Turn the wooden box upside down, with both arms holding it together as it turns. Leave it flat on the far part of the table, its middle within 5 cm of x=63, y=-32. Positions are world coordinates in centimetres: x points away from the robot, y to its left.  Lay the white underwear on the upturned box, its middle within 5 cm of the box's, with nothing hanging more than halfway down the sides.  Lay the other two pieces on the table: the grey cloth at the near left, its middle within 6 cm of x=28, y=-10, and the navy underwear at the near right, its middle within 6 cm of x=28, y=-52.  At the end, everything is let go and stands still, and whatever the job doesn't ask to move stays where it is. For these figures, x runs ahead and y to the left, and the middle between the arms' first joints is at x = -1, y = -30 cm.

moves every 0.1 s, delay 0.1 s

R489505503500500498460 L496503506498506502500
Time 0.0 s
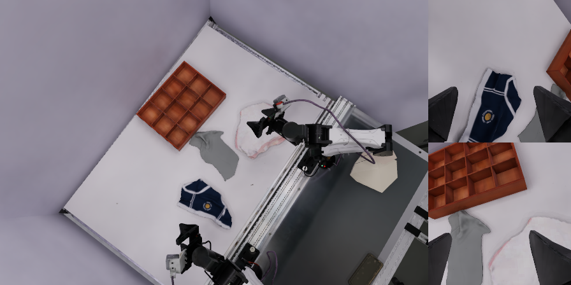C580 R530784324431534564572531562084 L456784212420551532501449586084

R478511507501500495460 L493507512496511503500
R465516510501499493468 L490509516494516505500
R457513512501498493494 L487507519494517507500
R453504514501497496500 L486504519495518509500
R463485510502497503500 L489497516498514509500
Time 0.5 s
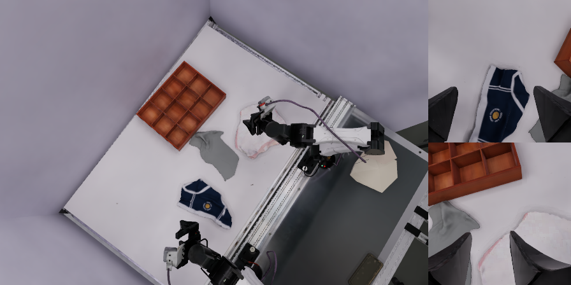C580 R522797326438546563576519562041 L455789216424554537512455589084

R461481510502497505500 L489496516498514510500
R460486511502496503500 L489495516498515510500
R452493514502496500500 L487497517497516511500
R460494512502497500500 L488498514498513509500
R460495511502496500500 L489499515498514510500
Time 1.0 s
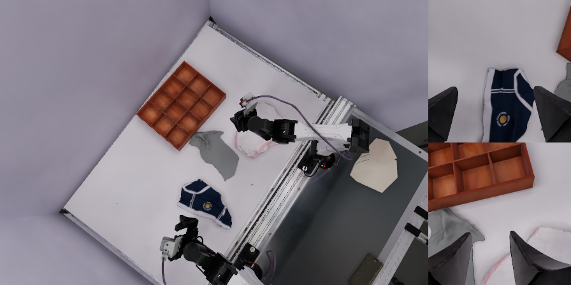C580 R510801330439550561576514564041 L452792221428552547529461588084

R459493511501496501500 L489497515498515511500
R452493515501496500500 L487497517498516513500
R460493513501496501500 L489496514499513511500
R461497512501496499500 L489496515499514512500
R461498512501495499500 L489495515499514513500
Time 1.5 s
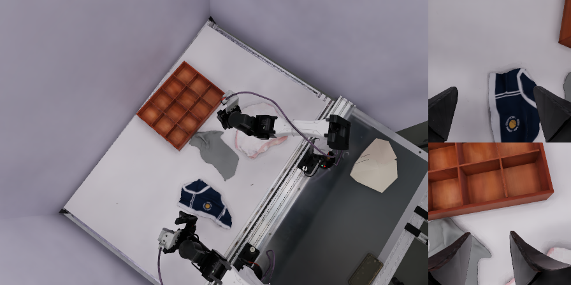C580 R497806334441555559574508567041 L450795225433550555544468584084

R453498514501495498500 L487496516498515514500
R463499512501496498500 L489497514499513511500
R466503511500495496500 L489496514499513512500
R465504512500495496500 L489495514500514513500
R457503515500495496500 L489496516499515514500
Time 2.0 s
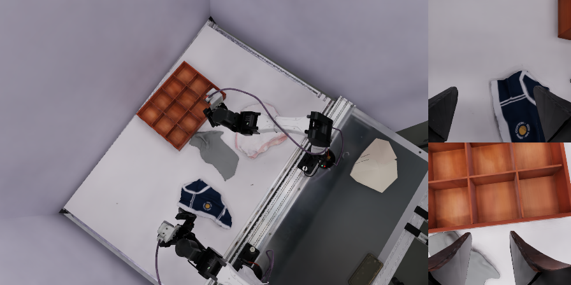C580 R484811338442559555571504570041 L448797229437546562558475577084

R466503512500496496500 L490496513500513513500
R470507511500495495500 L490495514500513513500
R473505509499495495500 L491494513500513514500
R470501511500495496500 L491494513500513513500
R473501511500496497500 L491494511500512513500
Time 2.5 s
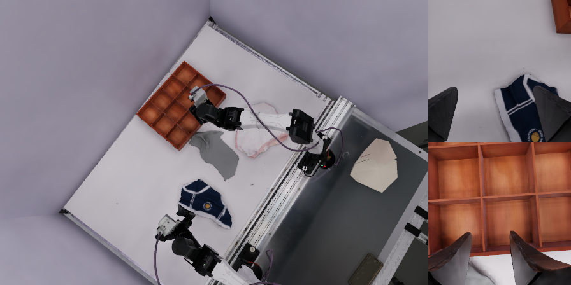C580 R471816342443564552568501574041 L446799233442543570570483569084

R480502509500496497500 L492494510501510511500
R484501507500497497500 L493494509501509511500
R486498507500497498500 L494494509501508510500
R487496506 L494494508501508510500
R489496506 L494494507501507509500
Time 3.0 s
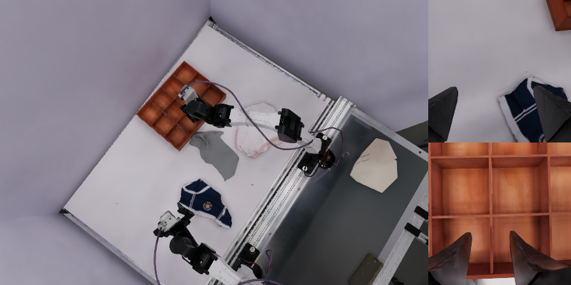C580 R464820344445567549565498576041 L444800236446539574578490562084

R489495507500499500500 L494495507501507509500
R488495507500499500500 L494495506501507508500
R488495507 L495495506501506508500
R492495506 L496495504501505506500
R496494505 L497494504502504506500
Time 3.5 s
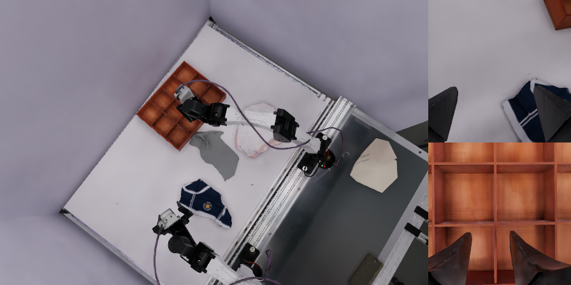C580 R461821344445569548564497577041 L443801237448537577582495558084

R497492505 L497494503502503505500
R496490505 L497494503502503504500
R495490505 L497495502502502504500
R495490505 L497495502502502503500
R495491505 L497495501502502503500
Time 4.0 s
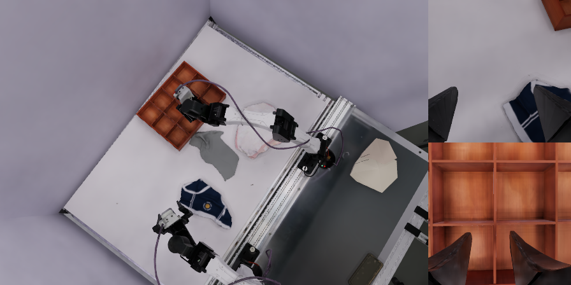C580 R461821345446569548564497577041 L443800238449536578583496556084

R497495503 L498496501
R499500501 L499498501
R499502500
R499502499
hold
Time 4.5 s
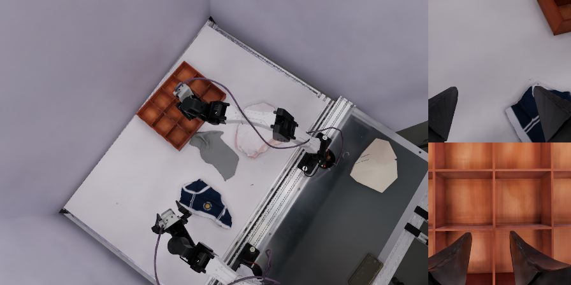C580 R460820346445568548564497577041 L442799238449533580584497555084

hold
R499498499
R500497499
R499497499
R500497500
R499497500
R500498500
R500498499
R500498499
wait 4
R496508504
R492516509500501500500
R488526513
R484536516500502500500
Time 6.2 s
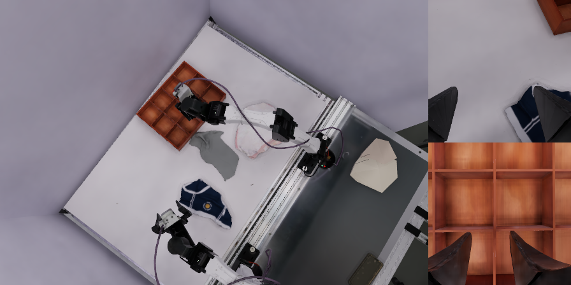C580 R459821346445568548564498577041 L442799238449533580584497554084

R486541517
R488537516
R490524512
R490515511
R489510510
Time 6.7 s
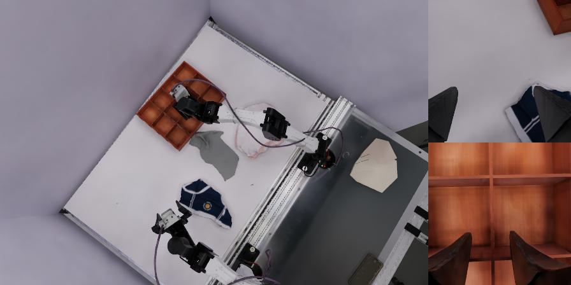C580 R455834351447569549565497576041 L442799238449533580584497554084

R490512509
R493514508
R495517507
R496516507
R494514508
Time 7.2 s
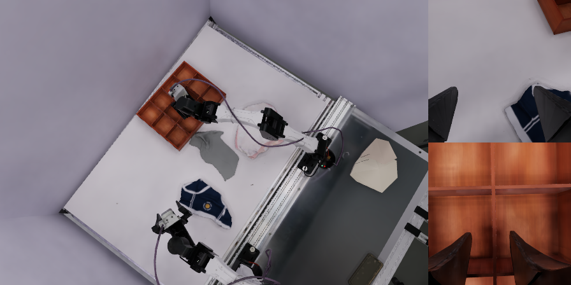C580 R453836352446568549565497576041 L442799238449533579584497555084

R494514508
R495515507
R497513506
R499511505
R499510504
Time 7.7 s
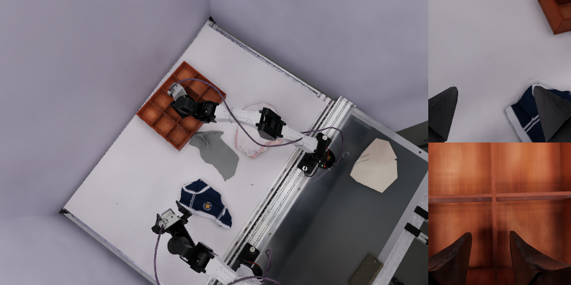C580 R451838353445568549565498576041 L442799238449533579584497555084

R500510504
R500510504
R500510504
R500509504
R501508502
R501507500
R502505498
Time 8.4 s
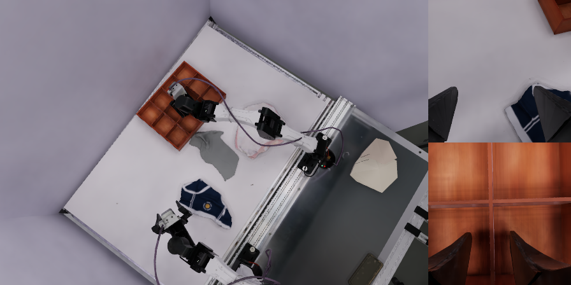C580 R451839355445567549565498576041 L442799238449533579584497555084

R502505498
R503505498
R503504498
R503505498
R502504498
R502505498
R503504498
R502504498
R502504498
R502504498
R503504499
R503504499
R503504499
R502504499
R502504499
R503504499499501498460
R503504499499501498460
R502503499499501499474
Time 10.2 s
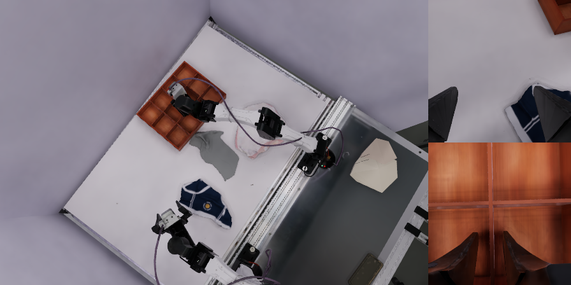C580 R451839355446568550566498575003 L442799238449534579584497555084

R501502500
R501502500
R501502500
R502498499 L498501503499503503500
R503493498 L496503506499506506500
R505487496 L494505511498511511500
R507481495 L492504516498515516500
R509475495 L490500519499518520500
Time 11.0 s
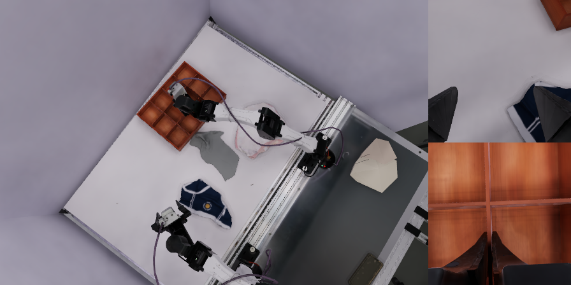C580 R451839355446568550566498575004 L441803240452535581586501551084

R511468495 L489497520500520523500
R512462494 L488495520500521525500
R512456494 L488494520501521527500
R511450494 L489493520502521528500
R509443495503499503497 L489491521502521529500
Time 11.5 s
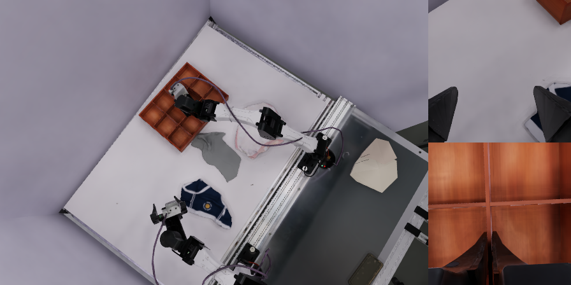C580 R454839353449572548567498574004 L438809246464530588593519531084

R508436493504499504497 L488489520503521529500
R506430492505499506497 L488488520504521529500
R505425487506498507497 L486485520505521530500
R501426490507498509497 L487478516505515525500
R496428493508498511497 L490471512506511521500
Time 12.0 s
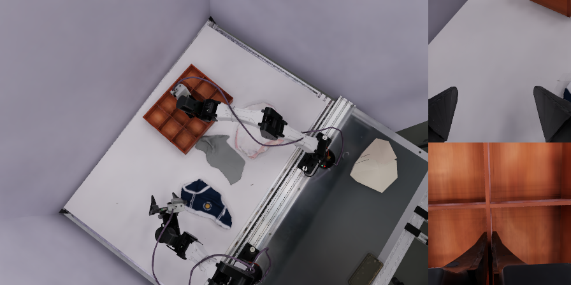C580 R460838350455577545567496574004 L436816252479524595591540510084

R494425492508498513497 L490472513506511522500
R491425496509499515497 L490474511506509518500
R490425498509499515497 L490478509505507514500
R488426501509500516497 L492480505504505510500
R486427504509500516497 L493478504504503508500
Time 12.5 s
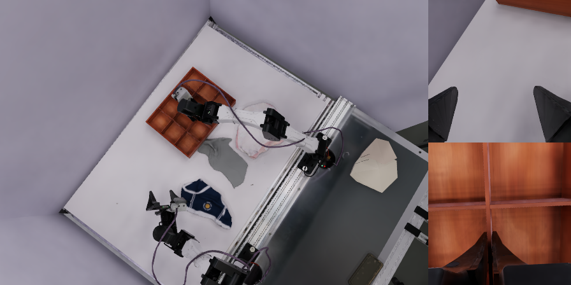C580 R462838346457579543565495576004 L435814255485519597585552503084

R486427505509500516497 L493479503503503507500
R486426505509500516497 L492481503503502506500
R486427505509500516497 L493483502503502505500
R485429506508501517497 L497491501502501503500
R487433497507501517497 L497500505501505507500
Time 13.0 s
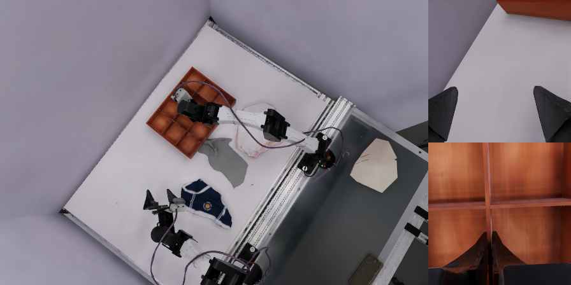C580 R462835345457579544564492577004 L433809256486515598582557503084

R491441487505501516497 L495506510501509513500
R494457476503500513497 L492510515501513518500
R495475467501499510497 L491511516502514520500
R495488463500499509497 L492507516503515522500
R495494463499500508497 L493504516504515524500
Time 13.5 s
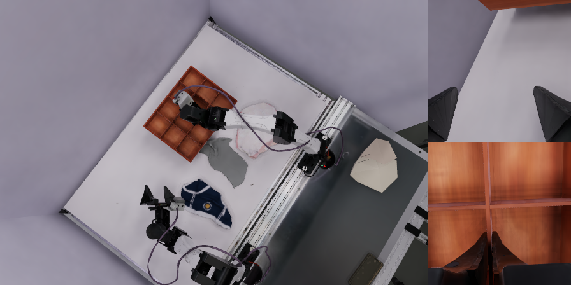C580 R463821337450572547562492578004 L430813260496512599572569495084

R496492466499501509497 L493503516505515525500
R495485470499502510497 L494505515505515524500
R495480471499502512497 L494507515505515523500
R494477471499502512497 L495508514505515523500
R494478469499502512497 L495508514506515523500
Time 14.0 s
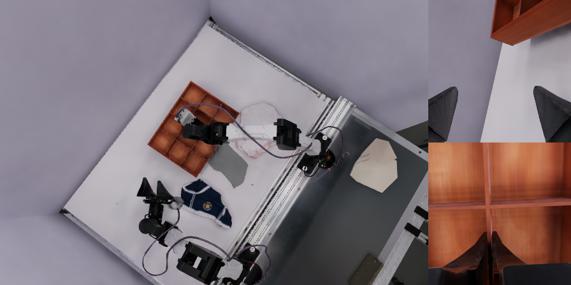C580 R466826322450574544558490581004 L426815267512506599548587489084

R494481469499502511497 L495509514506515522500
R494485479498503510497 L498508509504511515500
R495488482498503509497 L498508508504510513500
R495489487498503509497 L499508507503509512500
R496488487499503509497 L497509508504508512500
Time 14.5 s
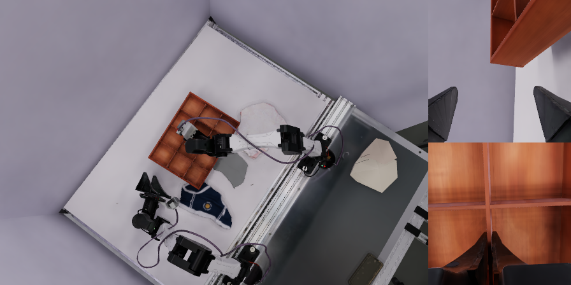C580 R467824309446573543555492583004 L424816272527503596523597491084

R494486493499504509497 L498511505502505506500
R492485491499503509497 L500513505501505504500
R491484492498503510497 L499511505501505504500
R492485493498503509497 L497508506501505505500
R493485493498504509497 L497510506501504504500
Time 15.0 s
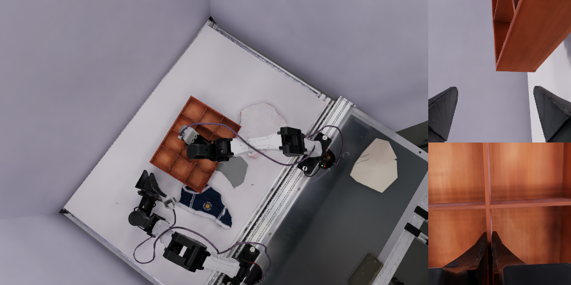C580 R468825305446572543554491584004 L423817274535501594508600496084

R493485495498504509497 L499512504499503500500
R494487495498504508497 L499515505499503499500
R494487495498503508497 L499516506499504500500
R494487496499503508497 L498515506499504500500
R494487498499503508497 L499514505498502498500
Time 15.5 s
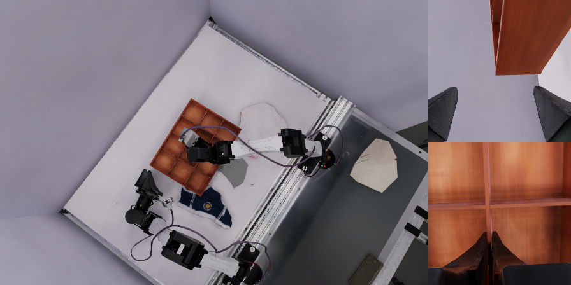C580 R468824302445572542554492584004 L421817275540501592497600500084

R493487499498503508497 L501513503497501495500
R492487501498504508497 L501513503497500494500
R491486502498504508497 L501512503497500493500
R491486502498504508497 L501512503497499493500
R491486502498504508497 L501510503497499493500
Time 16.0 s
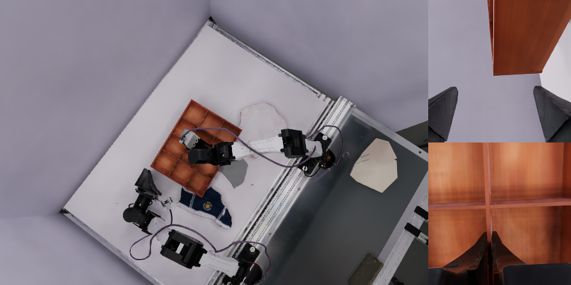C580 R468825301445572542554492584004 L421819276542501591495600501084

R492487502498503508497 L501506502498499495500
R493488502499502506497 L500502501499499497500
R495492502499501504497
R498497502 L500502500
R500503502 L500502500
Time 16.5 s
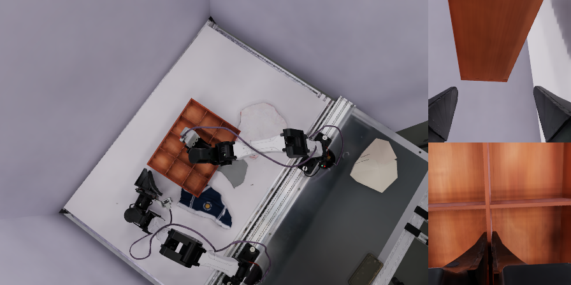C580 R466820301441568543556497583004 L421820276542501591500600499084

R500504500 L500502500
R500504500 L500502500
R500504499 L500502500
R500504500 L500502500
R500504499 L500502500
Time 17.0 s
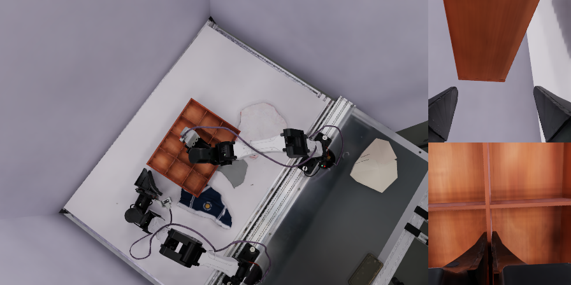C580 R466820301441568543557497582004 L421820276542501591500600499084

R500504499 L501502500
R500504499
R500504499
R500504499
R500504499 L506497503502503506500
R500503500 L512493507505505512500
R500503500 L518492516506508513500
R500503499 L523492523505509510500
R500503499 L520492520503508507500
R500503499 L516493520502508505500
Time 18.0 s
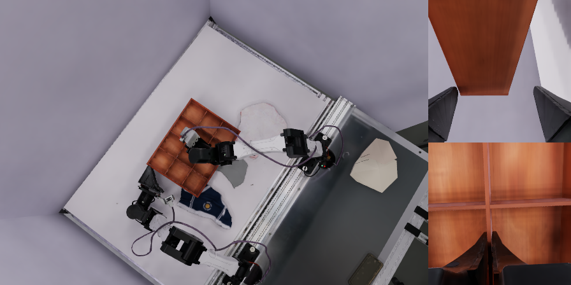C580 R466820301441568543557497582004 L425820280545501589491600503084

R500502500 L511493517502507504500
R500502499 L510492517502507503500
R500502499 L508493513501506503500
R499502499 L510493513501506502500
R499502499 L509493511501506502500
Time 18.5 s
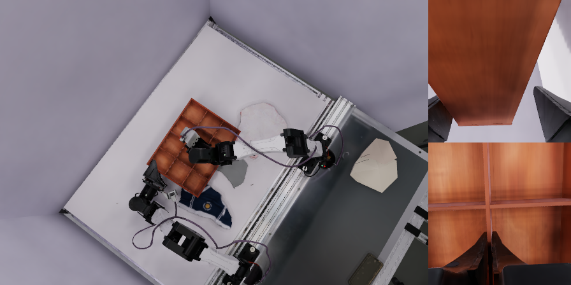C580 R466820301441568543557497582004 L430820285550501587490599504084

R499502500 L507492511501505502500
L507492510501505502500
L507493510501505502500
L507493510501505502500
L505492508502504503500
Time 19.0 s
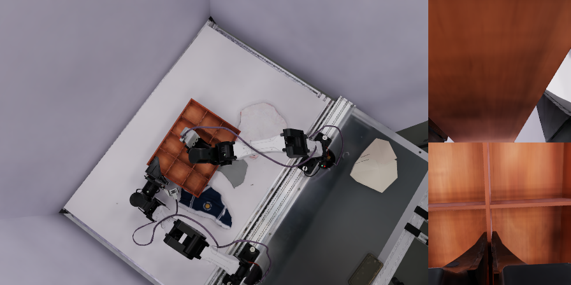C580 R466821301441569543556497583004 L432820288552502585490599504084

L503492506502504502500
L502492504502503502500
R499498500 L501492503502503502500
L502491503502503502500
L502490503502503503500
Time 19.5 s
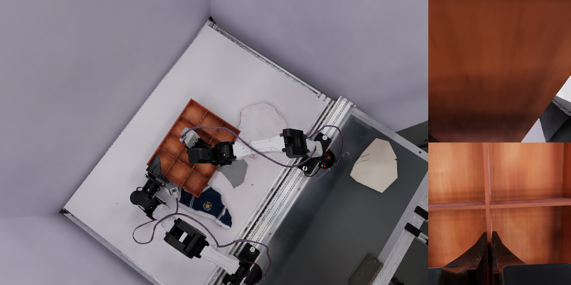C580 R466821301441569542556497583004 L433821290553502585491599504084

L502490502502503503500
L502493501501502502500
L502496500
hold
hold
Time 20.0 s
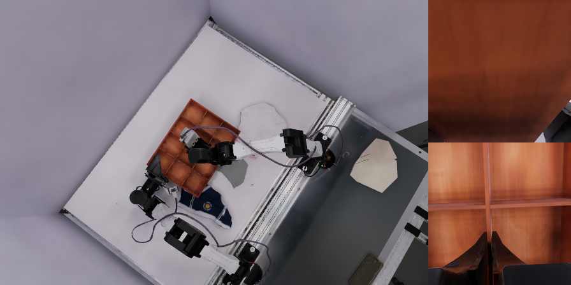C580 R466821301441569542556497583004 L433819290555501583489599506084

hold
L500498500
L500496500
L500495500
L500494500
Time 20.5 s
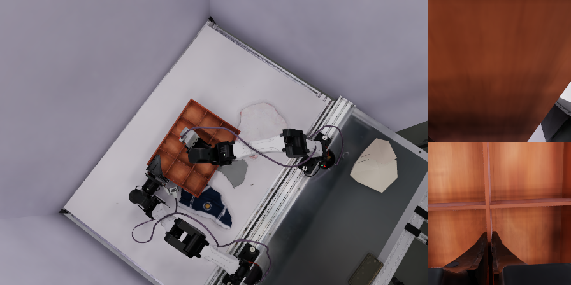C580 R466821301441569542556497583004 L433820290555502583490599505084

L500493500
L500492500
L500492500
L499494500
L499498500
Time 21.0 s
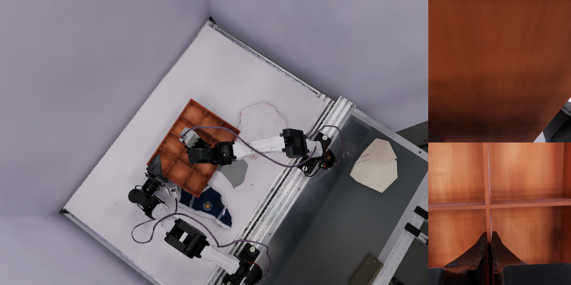C580 R466821301441569542556497583004 L433818290555502583489599506084

L499502500
L499503500
L499503500
L499502500
L499502500500500500460
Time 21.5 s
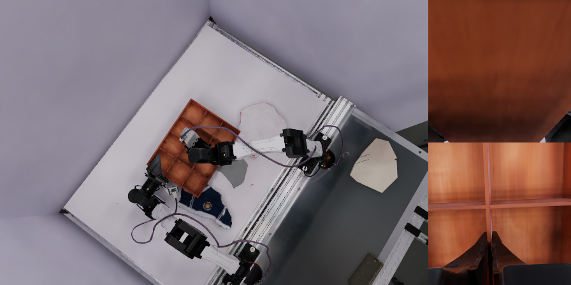C580 R466821301441569542556497583004 L433818290555502583488599506084

L499502500500500500460
L499502500500500500460
L500502500500500499460
L500502500500500499460
L500502500500500499460
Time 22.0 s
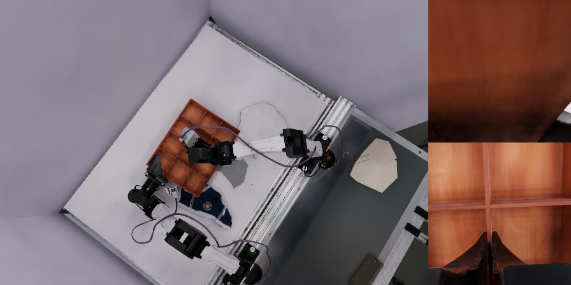C580 R466821301441568543556497583004 L433818290555502583488599506054

hold
R502502500 L501503500
R502503499 L501504500
R502503499 L501504500
R502503499 L501504500
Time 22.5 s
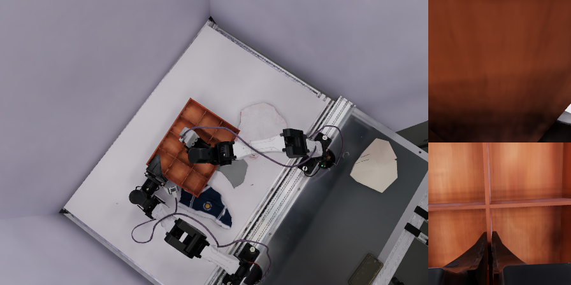C580 R466820301440568543556497583004 L433817290555501584487599507054

R502503500 L501503500
R502503499 L501503500
R502503499 L501503500
R502503499 L501503500
R502503500 L501503500
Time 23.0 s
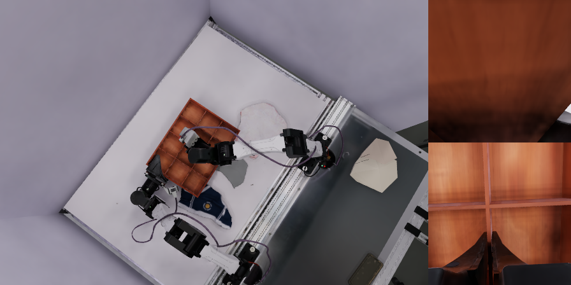C580 R466820301440568543556497583004 L433818290555501584488599507054

R502503500 L501502500
R502502500 L501502500
R502502500
R501502500
R501502500
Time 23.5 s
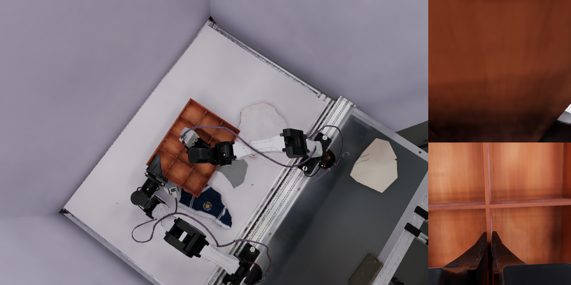C580 R466820301441568543556497583004 L433818290555501584488599506054

hold
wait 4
R503488498501500501540
R506477497500500502540
R511463498500498503540
R517453500499496503540 L499495500
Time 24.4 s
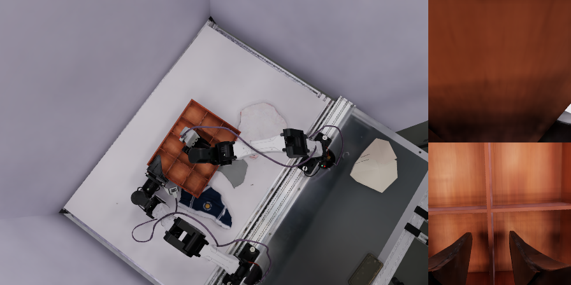C580 R465819301439567542557499582042 L434820290556501583489599506054

R517459500500495501539 L498494501
R520473512498490499525 L498494501
R522491523497484496500 L498494501
R522505529497482494500 L498494500
R519505537498480497500 L499495500
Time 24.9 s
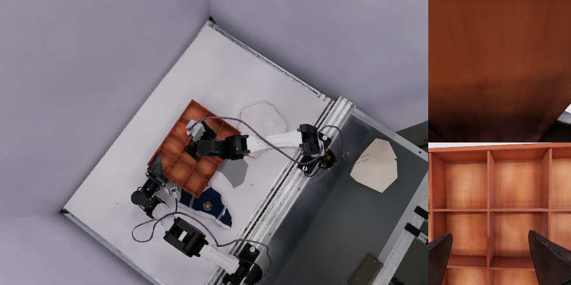C580 R471803307431563536551508585082 L434820290556501583490599506054

R515498533499477502500 L499495500
R511497522499476503500 L499495500
R510493522501475507500 L499495500
R508491524503473509500 L499495500
R508496517504476508500 L499495500
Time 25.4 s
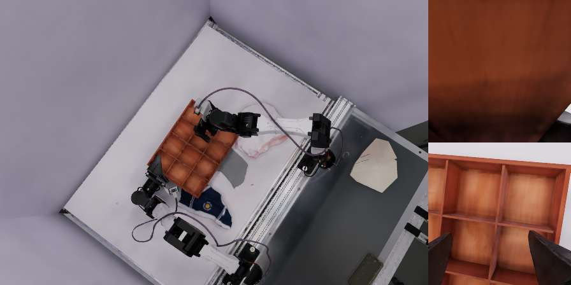C580 R476801322423559524538512592082 L434820290556501583489599506054

R508494521506475509500 L499496501500500500490
R507493521508474512500 L499497501499500499490
R506495512507477509500 L500497501
R506495514510478510500 L500498501
R505494514512477512500 L499498502498500498490
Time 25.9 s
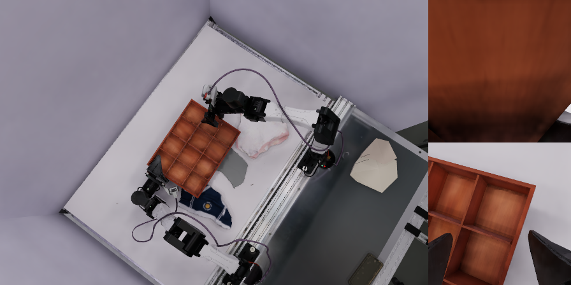C580 R480799335413548512520511597082 L434820290556501583490599506054

R505497515515475513500 L499499502498500497490
R505498516517474514500 L500498502498500497490
R504500516519475515500 L500497502
R501503511520475514500 L501497503499501498490
R500511506521475513500 L501497503498502497490
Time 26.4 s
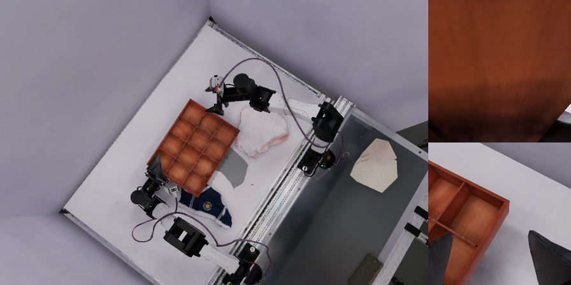C580 R482796345405532501500496600082 L433821291555501584493600503054

R498517505521476512500 L501498503498502496490
R498525505521477510500 L500498503498502497490
R498529505521478509500 L500498503498502497490
R498529504522479510500 L499498503499502498490
R499528502522479510500 L499498503499502498490
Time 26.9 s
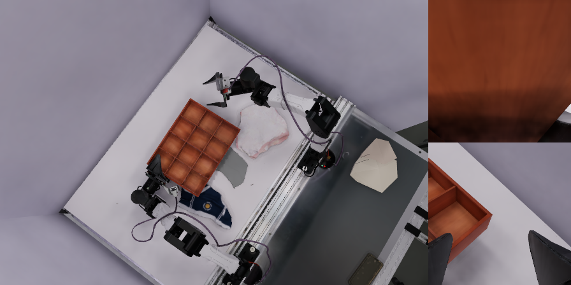C580 R482796352402517488483469594082 L433821291555501584498600500054

R499529501522480510500 L499499503
R499530501522481510500 L499499504499502499490
R499531500522481510500 L499499504
R499532499522482509500 L499499504
R499532498522482509500 L499500503
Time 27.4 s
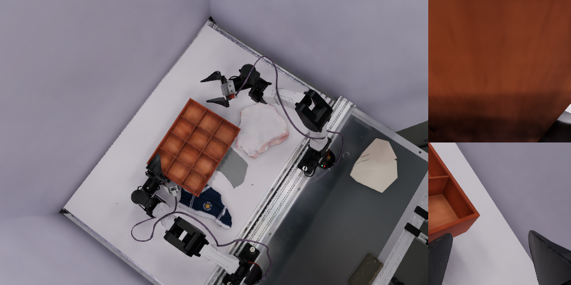C580 R481800355404507474475443578082 L434821291555501583500600498054

R498530498523482510500 L498500503
R498528498523482511500 L498499503
R497525499523483512500 L498499502
R496524499523483512500 L500503501
R496524498523483513500 L502506500
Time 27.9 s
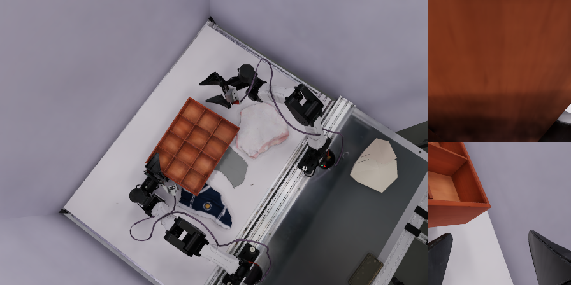C580 R480808356408503461474421556082 L432820292555501583500600499054

R496525496522483513500 L502506499
R498529495522484512500 L502505499
R498531494521484512500 L502504499
R498531494520484512500 L501503499
R499527495514487508500 L501503499
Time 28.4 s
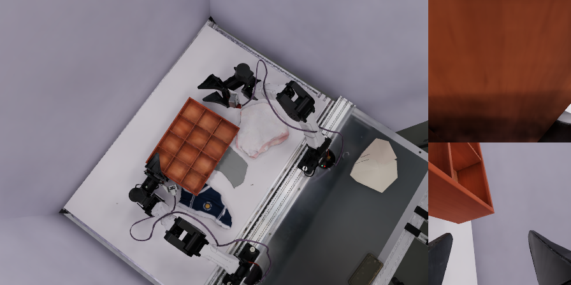C580 R478812356415500448483405527082 L433820292555502583500600498054

R500528494511488507500 L501503499
R501527494509489506500 L501503499
R500528495508489506500 L500502500
R500528496506491504500 L500502500
R500528495506491503500
